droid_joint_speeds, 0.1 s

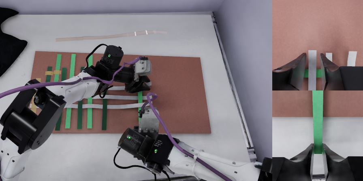R joints 60 80 41 -37 24 58, 155 -116 37, 46 -2 -89, -2 -100 1, 15. L joints -39 135 90 17 50 20, 380 -146 59, -3 -95 -31, -100 2 3, 31. Camera 18 -1 847, 39 -12 -91, -4 -99 11

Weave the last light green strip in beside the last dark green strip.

[-0.06, 0.20, 0.17, 0.05, -0.01, -0.06, 0.91, 0.18, -0.36, -0.26, -0.39, 0.11, 0.29, 0.66]
